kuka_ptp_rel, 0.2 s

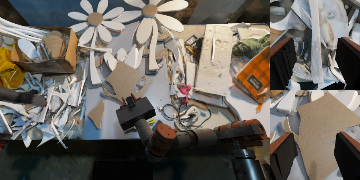R joints -14 75 31 -104 34 92 54, 643 -46 174, 72 33 -61, 44 -90 3, 40. L joints -142 -58 123 -104 -62 125 -53, 622 407 112, 2 0 -100, -9 -100 0, 42. Torso joints 376. Base. Camera 500 -74 783, 29 -1 -96, 2 -100 1

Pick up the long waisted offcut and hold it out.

R: PTP_REL {A1 0.04, A2 5.82, A3 -1.19, A4 -7.03, A5 -1.66, A6 4.50, A7 4.72}
R: GRIP(40.1)
L: GRIP(42.2)
